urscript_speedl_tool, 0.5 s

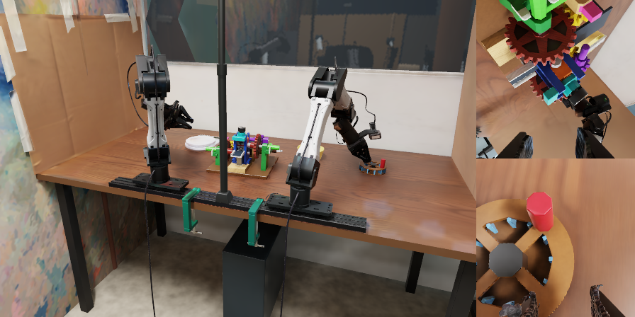R 514 505 1312, 62 78 -12, -20 0 -98, 27. L -190 375 1345, 83 52 19, 20 -61 77, 29. Camera 575, 0 36 93, 100 0 0

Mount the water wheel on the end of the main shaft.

speedl(in_tool([-0.001, 0.003, 0.036, -0.01, 0.00, -0.01]), a=5) # right
rq_move(180) # right
speedl(in_tool([0.001, 0.000, 0.001, 0.00, 0.00, 0.00]), a=5) # left
rq_move(175) # left
